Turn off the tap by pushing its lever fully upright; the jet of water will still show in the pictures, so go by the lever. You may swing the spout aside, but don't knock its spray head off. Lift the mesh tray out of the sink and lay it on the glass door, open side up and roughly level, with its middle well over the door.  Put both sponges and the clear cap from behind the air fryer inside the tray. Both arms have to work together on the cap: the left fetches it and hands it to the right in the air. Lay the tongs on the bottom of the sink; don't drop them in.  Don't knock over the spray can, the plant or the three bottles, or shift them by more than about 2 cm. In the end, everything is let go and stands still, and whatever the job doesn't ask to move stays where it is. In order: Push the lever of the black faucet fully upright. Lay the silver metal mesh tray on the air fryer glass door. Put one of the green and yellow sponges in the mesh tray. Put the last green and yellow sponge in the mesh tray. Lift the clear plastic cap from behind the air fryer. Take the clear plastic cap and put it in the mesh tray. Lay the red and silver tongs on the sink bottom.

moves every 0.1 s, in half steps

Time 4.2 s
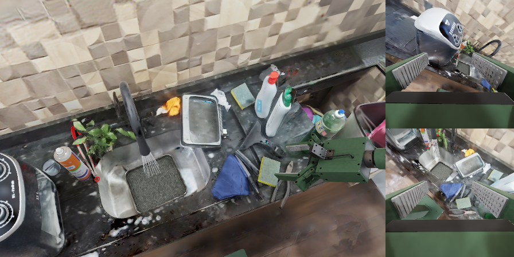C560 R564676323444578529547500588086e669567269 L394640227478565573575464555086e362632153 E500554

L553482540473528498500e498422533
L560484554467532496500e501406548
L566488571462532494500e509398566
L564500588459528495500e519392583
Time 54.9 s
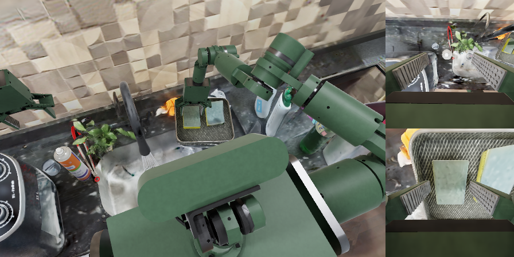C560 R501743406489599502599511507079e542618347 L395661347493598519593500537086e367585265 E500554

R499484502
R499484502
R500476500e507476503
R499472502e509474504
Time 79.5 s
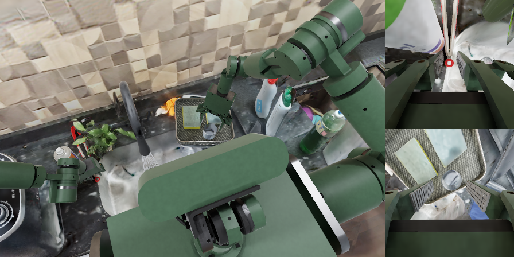C560 R521732385489599502591511459069e550588337 L404759343486596524585500552029e372621293 E500554

L499510502500500500471
L500502500500500500471
L500500500500500500484
L500500500500500500484
L500500500500500500484
L503492497
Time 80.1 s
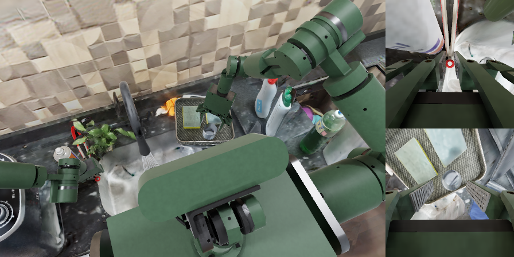C560 R521732385489599502591511459069e550588337 L404760342486596524585500552017e373622293 E500554

L507482494
L509480495
L510480495
L510480495
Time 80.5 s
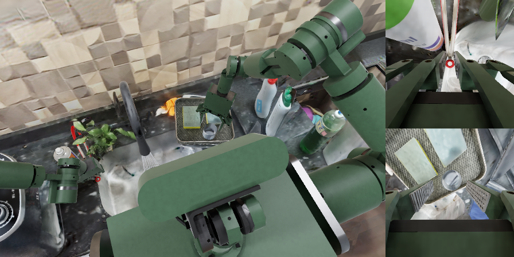C560 R521732385489599502591511459069e550588337 L406756341486596524585500552017e373619292 E500554

L510480495
L509480495
L509480495
L505488498
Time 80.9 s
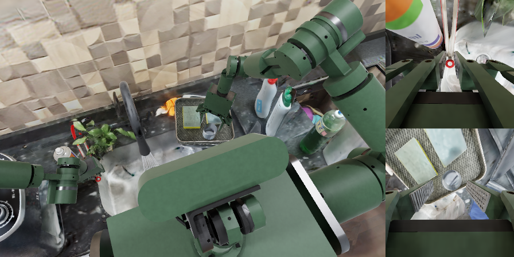C560 R521732385489599502591511459069e550588337 L408752340486596524585500552017e373616292 E500554

hold
hold
hold
L508502501499496502490e512502509
L529508503499486502490e537510527
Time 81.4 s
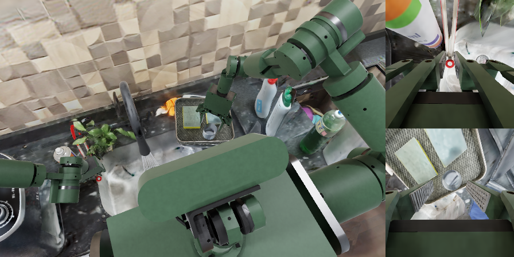C560 R521732385489599502591511459069e550588337 L408752340485596524585500553017e374616293 E500554

L558516499499478504490e565522543
L590522490499472504490e593534554
L622526473499466502490e612542553
L641526453497464501490e624550545
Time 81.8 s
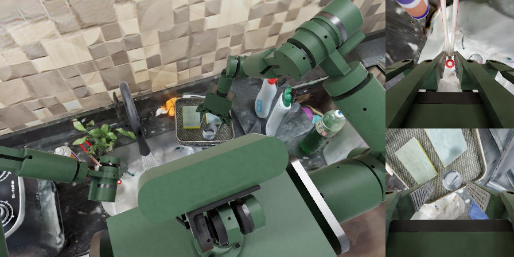C560 R521732385489599502591511459069e550588337 L430756336477596518567503574017e396624304 E500554

L651522433496468499490e625550532
L638516423496472499490e611544518
L610510427496478499490e590536507
L569506450498488499490e555522502
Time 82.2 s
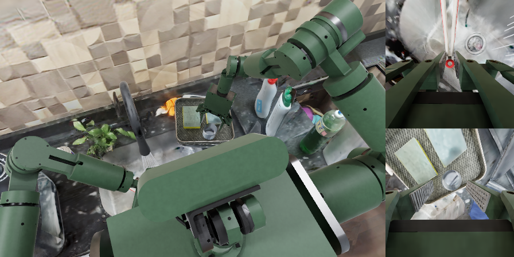C560 R521732385489599502591511459069e550588337 L456759322474596511551504586017e417632308 E500554

L524502482e520510499
L506500496
hold
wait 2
L505506504e500508500
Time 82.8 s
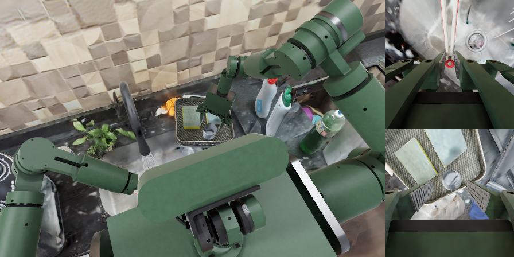C560 R521732385489599502591511459069e550588337 L458759320474596510550504587017e420634308 E500554

L519522516500498496490e504526500
L537540532501496492490e507550498
L545556539501496492490e515572495
L547572538499496491490e521586489
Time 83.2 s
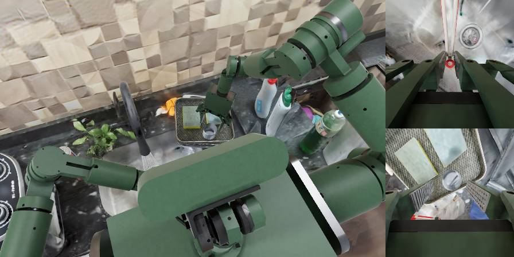C560 R521732385489599502591511459069e550588337 L465767327478597511548501588017e421643308 E500554

L538580539500494494490e524592482
L528582533501492496490e529592475
L517582522499492497490e530588469
L506578511498494499490e528578466
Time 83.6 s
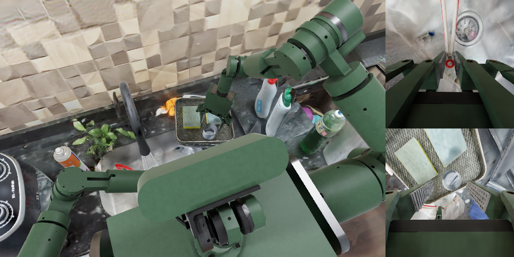C560 R521732385489599502591511459069e550588337 L471784336481598510543499590017e427663302 E500554

L499568502499494502490e528564468
L498552495e524548473
L498530495499498502490e514528482
L497510497e507510492
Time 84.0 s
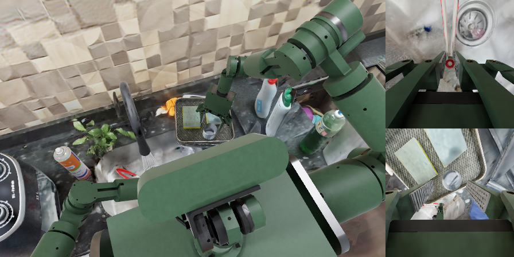C560 R521732385489599502591511459069e550588337 L471796336480597509540500592017e432673297 E500554

hold
hold
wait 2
L500508500
L500518500
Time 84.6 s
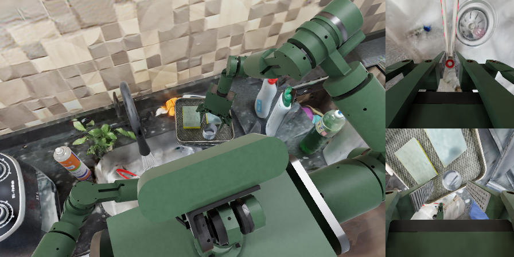C560 R521732385489599502591511459069e550588337 L470797336479597510540500592017e432674296 E500554

L500520500
L501520498
L501520498
L501520498
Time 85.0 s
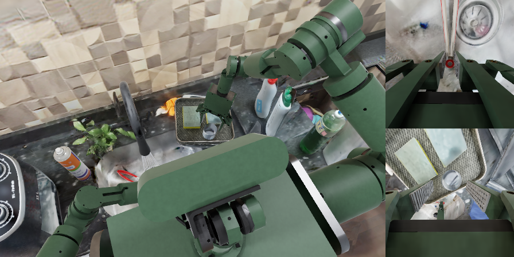C560 R521732385489599502591511459069e550588337 L470801336479597510540500591017e435676294 E500554

L501512498
L503510499
L500516500
L501512498
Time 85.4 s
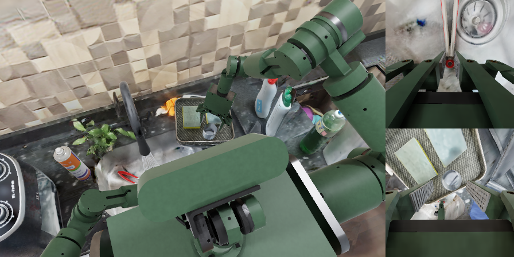C560 R521732385489599502591511459069e550588337 L470804336479597510540500591017e437678293 E500554

L501504498500500500528
L501502498500500500528
L500500500500500500525
L500500500500500500507
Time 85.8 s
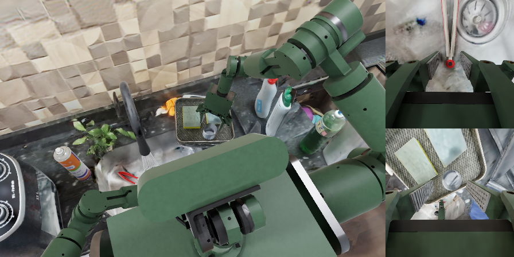C560 R521732385489599502591511459069e550588337 L470804336479597510540500591043e437678292 E500554

hold
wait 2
L500490500
L500480500
L499478502
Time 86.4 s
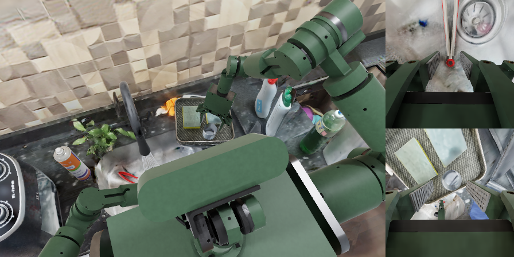C560 R521732385489599502591511459069e550588337 L471802336479597509540500591043e435677294 E500554

L499478502
L499476502
L499476502e483498504
L499486502e489504500
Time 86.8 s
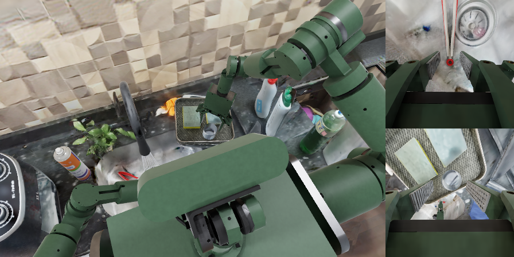C560 R521732385489599502591511459069e550588337 L470797336479597510541500591043e432675295 E500554

hold
hold
hold
L499498502e497496503
L493488508501502498500e487486510
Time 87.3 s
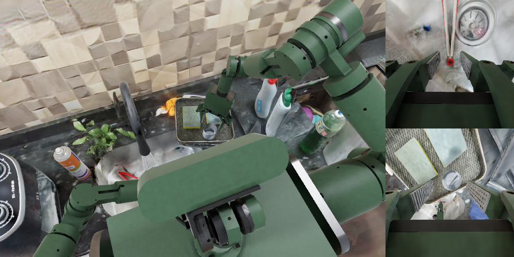C560 R521732385489599502591511459069e550588337 L470796336480597510541499591043e431674296 E500554

L483474515501506498500e470472521
L474460518503508499500e459456529
L467448517504510500500e448442533
L456438513502512501500e442430533
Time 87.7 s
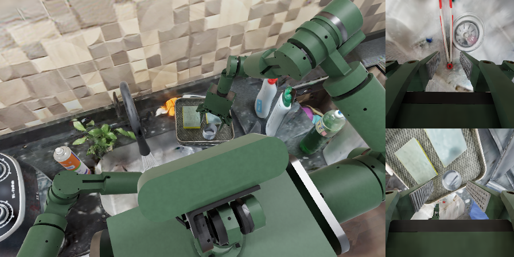C560 R521732385489599502591511459069e550588337 L465787339482598512547498588043e422664302 E500554

L450430506502512501500e439418530
L445424493502512501500e436408526
L441422485500510500500e440402517
L440422477499508502500e444402510
